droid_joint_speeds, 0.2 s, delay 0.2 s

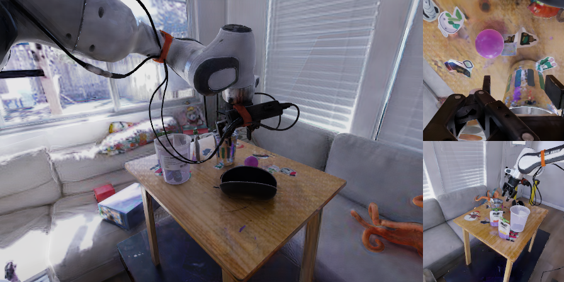R joints -11 6 3 -106 16 128 -76, 660 -48 123, 32 20 -93, -84 51 -18, 66. Camera 133 -456 400, 64 66 -39, 71 -71 -2

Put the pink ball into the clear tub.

[0.03, 0.10, -0.01, 0.08, -0.15, 0.03, 0.10, 0.25]
